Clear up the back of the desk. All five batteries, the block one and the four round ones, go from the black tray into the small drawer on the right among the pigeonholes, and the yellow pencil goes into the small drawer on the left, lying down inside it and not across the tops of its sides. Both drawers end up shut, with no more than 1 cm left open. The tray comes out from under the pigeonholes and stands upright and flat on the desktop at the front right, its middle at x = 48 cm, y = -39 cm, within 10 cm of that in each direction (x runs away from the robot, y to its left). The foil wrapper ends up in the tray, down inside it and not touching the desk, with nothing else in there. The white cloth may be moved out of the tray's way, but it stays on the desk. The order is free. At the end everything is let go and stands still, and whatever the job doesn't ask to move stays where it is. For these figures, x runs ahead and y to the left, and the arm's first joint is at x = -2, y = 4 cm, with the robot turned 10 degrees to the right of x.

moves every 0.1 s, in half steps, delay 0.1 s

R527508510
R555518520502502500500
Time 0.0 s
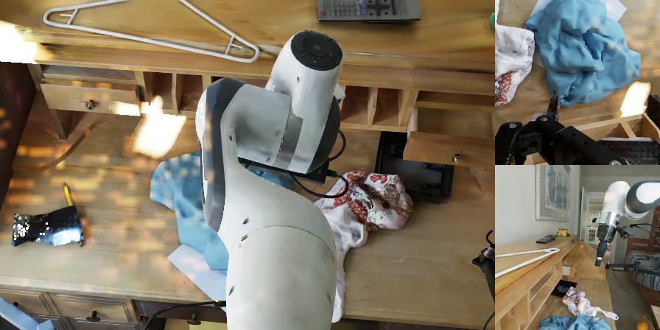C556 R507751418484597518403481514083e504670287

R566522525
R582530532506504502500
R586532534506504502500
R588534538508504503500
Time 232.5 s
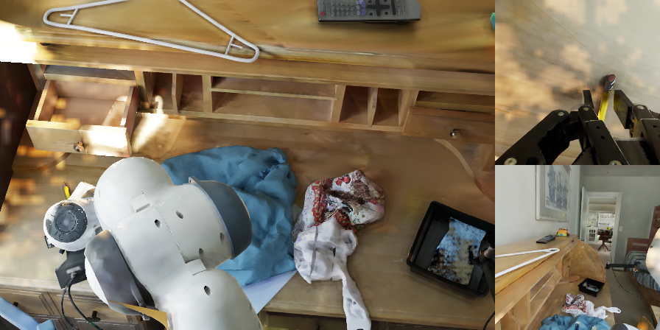C556 R409837427484590541407501462024e474700349

R487516509
R491512507
R494506506
R500500500
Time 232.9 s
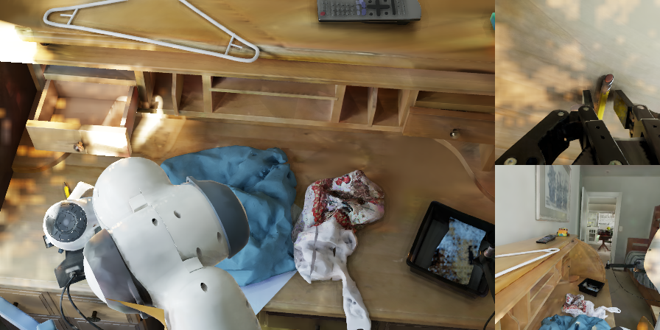C556 R407838428483590541408500462024e473702350

R500500500
hold
hold
R502500498500500500476
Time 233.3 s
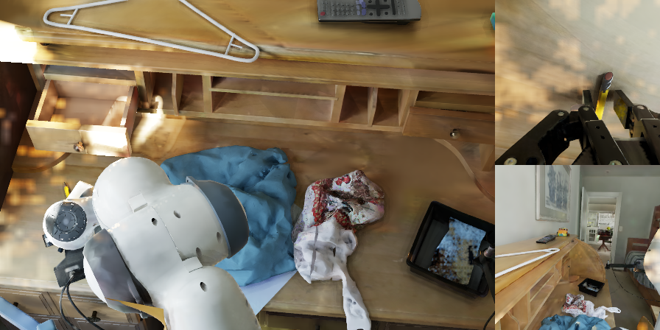C556 R407838428483589541408500462024e473702350

R502502498500500500476
R504502498500500500479
R504502498500500498489
R504502498500500498494
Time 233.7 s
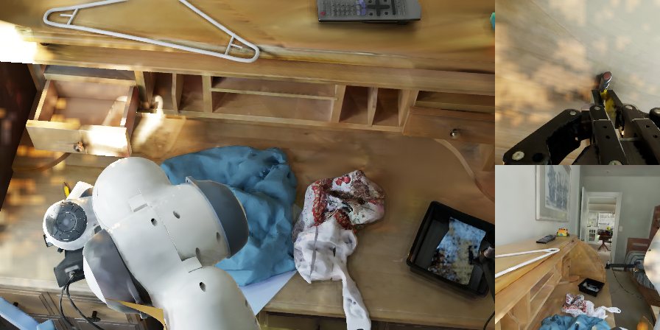C556 R407838428483589541408500462007e473702350

R504502498500500498494
R504502498500500498494
R504502498
R504502498
R504502498
R504502498
R504502498
R504502498
R504502498
R509466491
R511428483
R516382473501494488494
R525344464501486478494
R537322456502478466494
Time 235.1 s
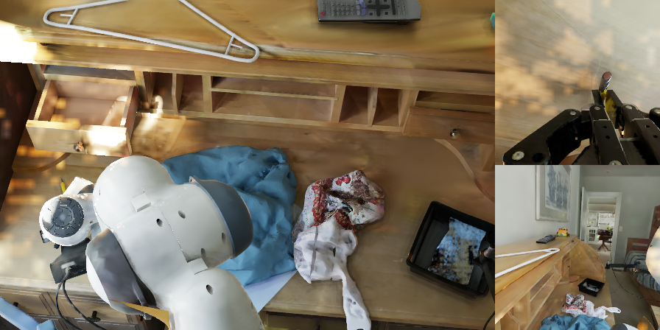C556 R405832428483589542408500461007e475698348

R541364457502480470494
R547368451502476466494
R551372453503472462494
R551356457505466456494
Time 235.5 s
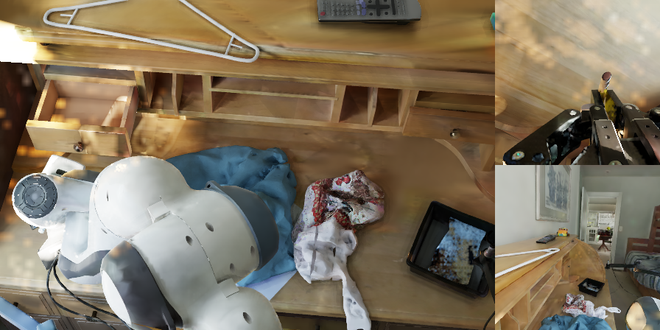C556 R407811426490590543413513453007e483686337

R552340467509462457494
R556332474511460457494
R565336486511460457494
R570342499511462455494
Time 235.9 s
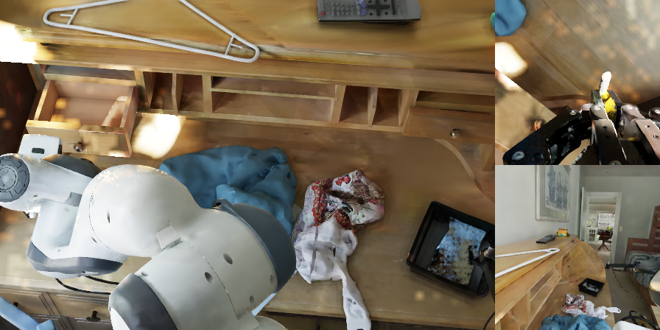C556 R410788425499588548426531441007e487678324

R575358523511462455494
R575372545509462457494
R564408562505464458494
R553440574499468460494
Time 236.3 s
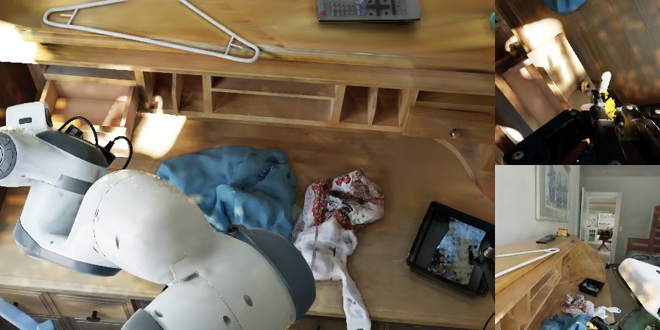C556 R418767431507583556445550433007e491674314

R540466567496474464494
R523496574492478463494
R511514575490480463494
R501526574490482465494
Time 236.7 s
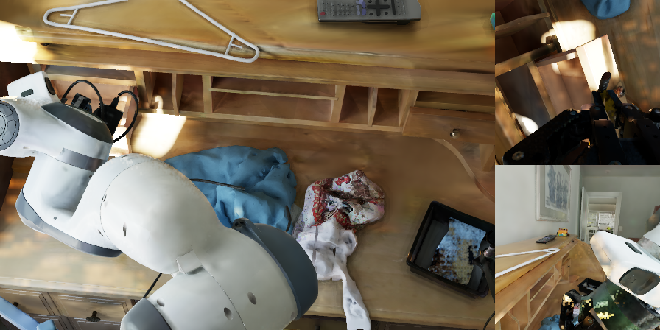C556 R425761442515581557464558427007e491675319

R496522560492486471494
R495522548491488479494
R493518538493492483494
R494514530495492486494
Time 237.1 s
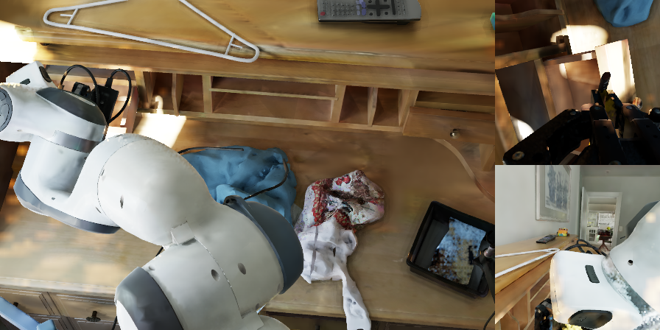C556 R425766450520580556472560425007e488679327

R496512524495494488494
R497508520495494490494
R499506516495496490494
R499504516497496490494
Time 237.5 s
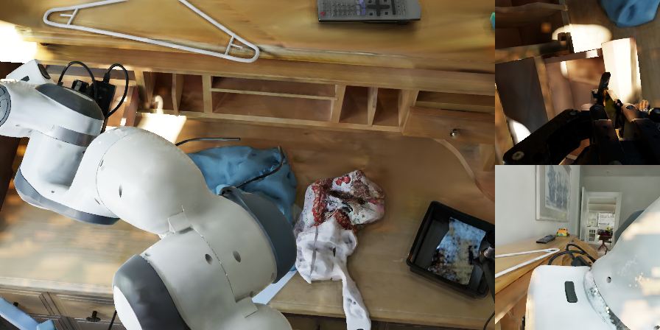C556 R424769454521580556475560424007e487682332

R499504514497496490494
R499504514497496492494
R501500508497496492494
R502496504497496492494
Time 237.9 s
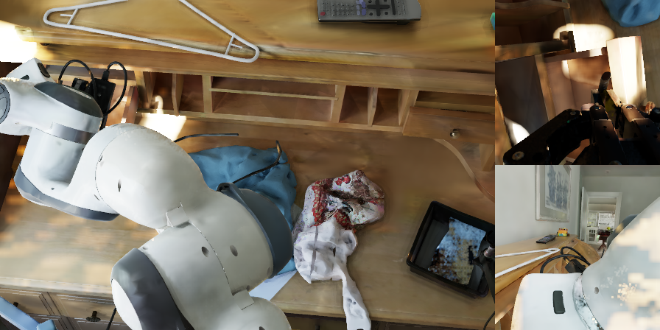C556 R424771456522580556476560424007e486683334

R502494500497496492494
R502492498496496494494
R502492498496496494494
R502492498496496494494
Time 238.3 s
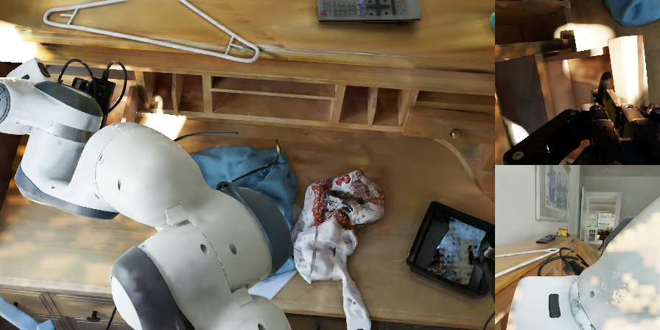C556 R424771457522580556477560424007e486684335

R502492496496496494494
R500496496
R498498496
R498500496
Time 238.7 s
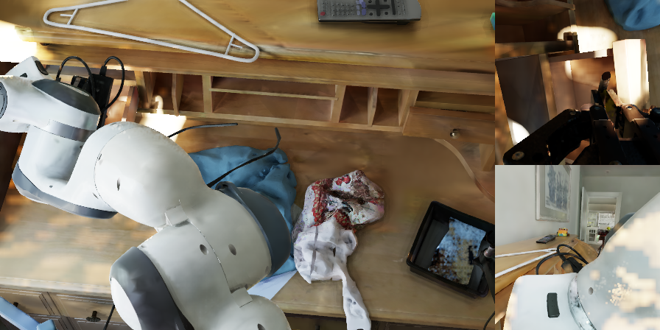C556 R424770457524579556480560423007e485684335

R498502496
R498502496
hold
hold
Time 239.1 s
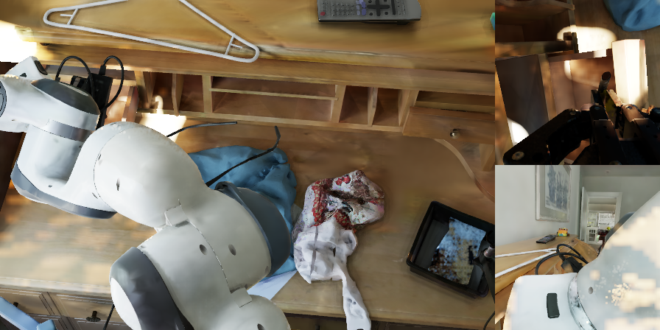C556 R424770457524580555480560422007e485684334

hold
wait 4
R501514516
R500530530
R499542544
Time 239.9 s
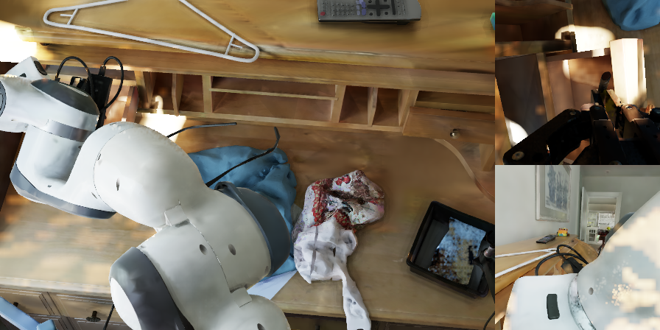C556 R424770456524580555480559422007e485684335

R498546552
R497540550
R495532548
R493522544
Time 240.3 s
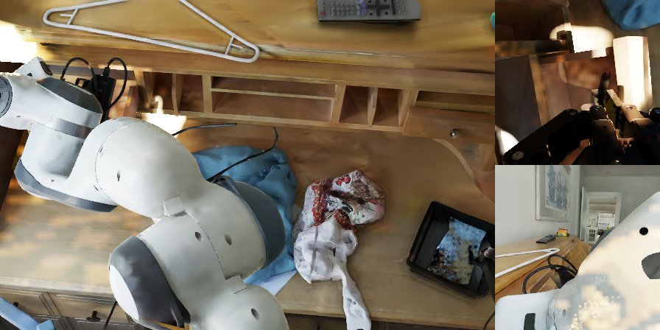C556 R424777461524581553479558421007e484688340

R493516540
R494512536506498500494
R496512532506498500494
R496512532506496500494
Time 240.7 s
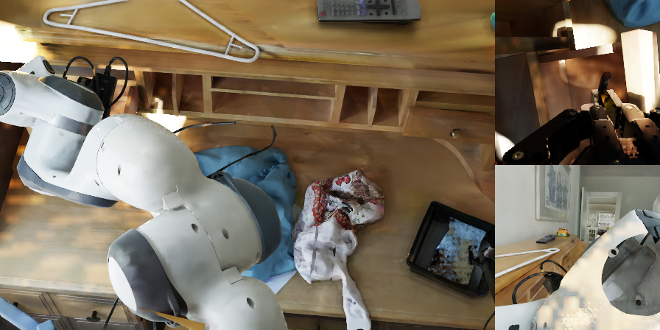C556 R424780464524582552478557421007e483690343

R496510528506496500494
R494510528506496500493
R494508526506496500494
R494504524506496500494
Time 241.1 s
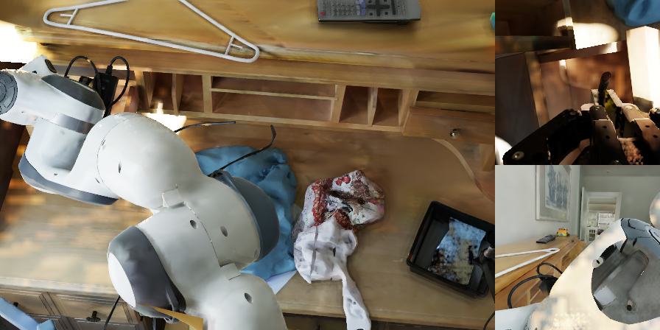C556 R424782466524582552478557421007e483692345

R495502522506496498494
R495500518506496498494
R497500516506496498494
R497500516506496498494
